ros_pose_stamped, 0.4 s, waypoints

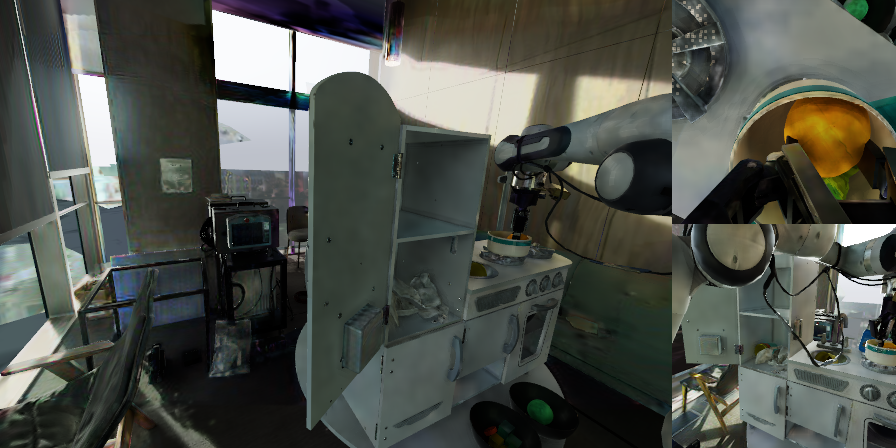R 555 -422 533, 4 -3 -100, -52 85 -5, 46. Camera 47 490 759, 87 -43 -23, -44 -90 3
pose: {position: {x: 0.5546, y: -0.4219, z: 0.5325}, orientation: {x: -0.273, y: 0.962, z: -0.019, w: 0.015}}
gripper: {position: 0.0462}

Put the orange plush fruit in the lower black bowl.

pose: {position: {x: 0.5528, y: -0.4220, z: 0.6100}, orientation: {x: -0.273, y: 0.961, z: -0.033, w: 0.023}}
gripper: {position: 0.0058}
